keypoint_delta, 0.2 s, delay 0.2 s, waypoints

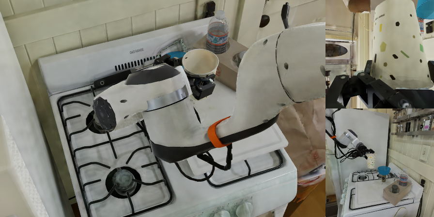R 90 799 748, 58 41 71, -76 -3 65, 81. Camera 1116, 0 79 62, 100 0 0

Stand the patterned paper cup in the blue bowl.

R503495496509496490505503500
